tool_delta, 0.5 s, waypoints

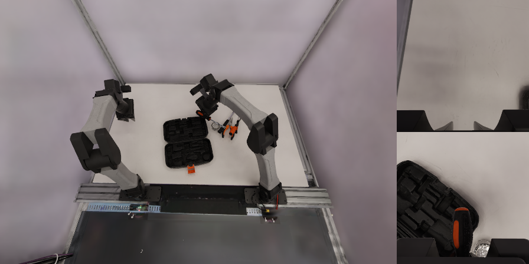R 42 720 506, -35 91 24, 69 8 72, 18. L -362 715 478, -5 92 39, 99 0 12, 30. Camera 843, 0 87 49, 100 0 0

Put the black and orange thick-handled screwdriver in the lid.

R550406540539521414482 L500500500500500500499
